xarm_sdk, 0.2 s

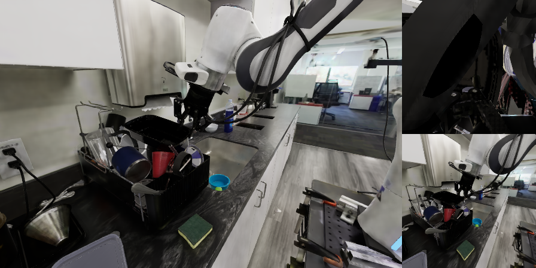R 580 189 269, 45 1 -89, -87 -22 -44, 40. Camera 247 570 441, 54 -77 -34, -82 -58 0
arm.set_servo_cartesian([579.5, 188.8, 269.5, -153.9, -4.9, -78.3])
arm.set_gripper_position(388)

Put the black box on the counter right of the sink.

arm.set_servo_cartesian([578.9, 186.1, 246.8, -150.3, -3.9, -79.7])
arm.set_gripper_position(390)
